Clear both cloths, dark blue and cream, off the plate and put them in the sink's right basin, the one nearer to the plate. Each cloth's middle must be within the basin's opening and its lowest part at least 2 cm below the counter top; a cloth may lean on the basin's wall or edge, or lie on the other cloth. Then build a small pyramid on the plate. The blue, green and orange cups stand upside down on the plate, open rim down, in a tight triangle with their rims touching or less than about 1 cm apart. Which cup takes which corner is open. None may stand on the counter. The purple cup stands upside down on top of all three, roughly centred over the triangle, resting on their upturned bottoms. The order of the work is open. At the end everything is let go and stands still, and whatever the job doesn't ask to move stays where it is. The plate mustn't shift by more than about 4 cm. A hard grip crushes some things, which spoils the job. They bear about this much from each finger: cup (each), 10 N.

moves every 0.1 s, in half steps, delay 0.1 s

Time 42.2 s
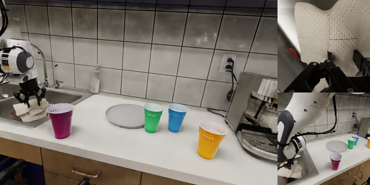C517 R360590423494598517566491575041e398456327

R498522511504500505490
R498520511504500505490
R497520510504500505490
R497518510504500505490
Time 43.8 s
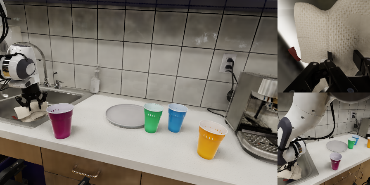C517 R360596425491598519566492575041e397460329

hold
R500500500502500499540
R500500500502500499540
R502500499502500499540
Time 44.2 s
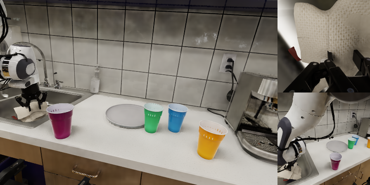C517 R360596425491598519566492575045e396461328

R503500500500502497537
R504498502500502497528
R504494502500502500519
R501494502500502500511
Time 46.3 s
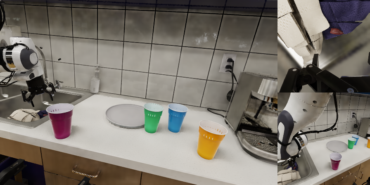C517 R373586426506598518565482574087e394455323

R600474471485502479500e500474480
R581478475488500484500
R578478475489496488500
R581478472487496489500
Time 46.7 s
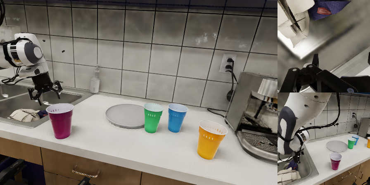C517 R385583424516598513566480572087e394452321

R595474470484494489500
R577478473487494492500
R580476473488494494500
R584478473488494494500
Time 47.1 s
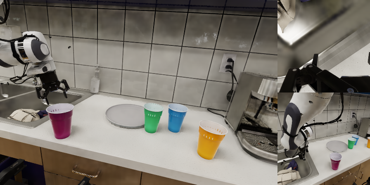C517 R396580422521597508566480573087e396450320

R595476470487494492500
R577480473488494494500
R577480473488494494500
R581480472487494492500
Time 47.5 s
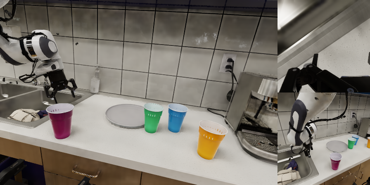C517 R408577420524597504566481573087e399448320

R593480471486494491500
R575484474488494494500
R578484475488494494500
R581482472487494492500
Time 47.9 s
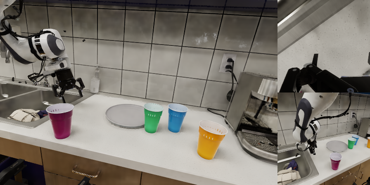C517 R420575419529596499565481573087e401446321

R591480472486494491500
R574484475487494492500
R577484476487494492500
R583484474486494491500
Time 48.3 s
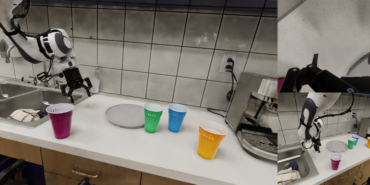C517 R431573417533594495565481574087e403445321

R591484472482494489500
R574488475486494491500
R576488479484494489500
R582490479482494489500
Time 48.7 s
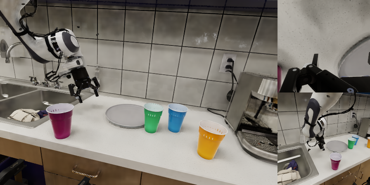C517 R443571414538592489564482574087e406445322

R595490480479496485500
R578494487483496487500
R582494494482496486500
R587496493478494484500
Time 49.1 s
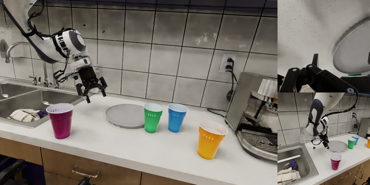C517 R455568411543589483565483575087e407445324

R597496493476494481500
R580500498480494483500
R584502500476494481500
R590500498472496479500
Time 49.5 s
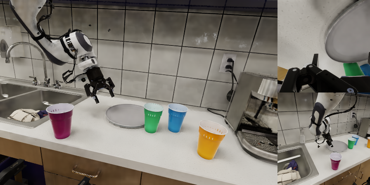C517 R466567408549583475564485575087e408448326

R601500495468496477500
R609502496465498473500
R612504497463498473500
R596506502465498476500
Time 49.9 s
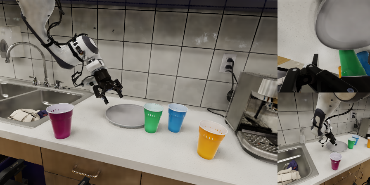C517 R479565405557574464564487576087e409455331

R594508500461498474500
R592508500460498472500
R574508505466496478500
R569512506465498479500
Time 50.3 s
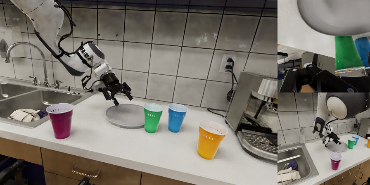C517 R491565403564559452565491575087e411465338

R564512505463498480500
R559510506464500482500
R556516508471498487500
R550518508478496491500
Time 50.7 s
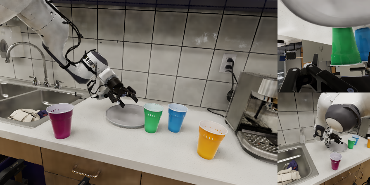C517 R498566401568545443566495575087e413476342

R543518508484496495500
R536514505486496498500
R534510505486496498500
R532510503487496499500
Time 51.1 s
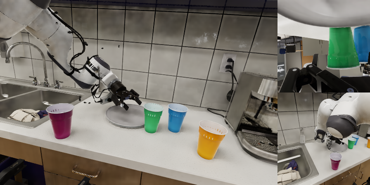C517 R502568401570540440566496575087e415483344

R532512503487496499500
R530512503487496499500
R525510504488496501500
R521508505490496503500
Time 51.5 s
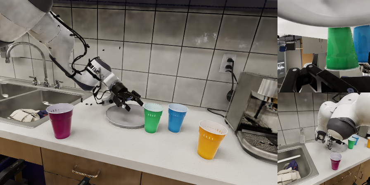C517 R504569400570538440566496575087e417485345

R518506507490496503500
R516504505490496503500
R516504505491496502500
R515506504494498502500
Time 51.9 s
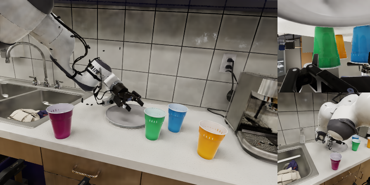C517 R505569401571537439566498575087e417486345

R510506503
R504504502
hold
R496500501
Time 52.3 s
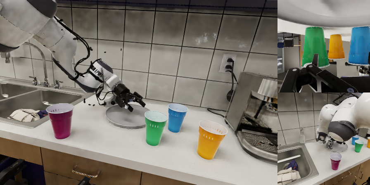C517 R507569401571536439565500576087e419488346

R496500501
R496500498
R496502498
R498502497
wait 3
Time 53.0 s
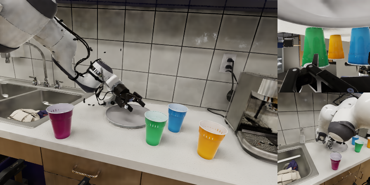C517 R507570401571536439565500576087e419488346

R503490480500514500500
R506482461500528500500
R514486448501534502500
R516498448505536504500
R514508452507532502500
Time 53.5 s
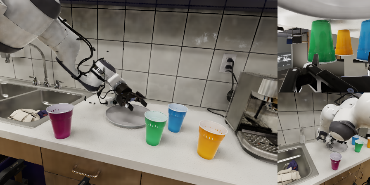C517 R509566395564533431573501568087e422488346

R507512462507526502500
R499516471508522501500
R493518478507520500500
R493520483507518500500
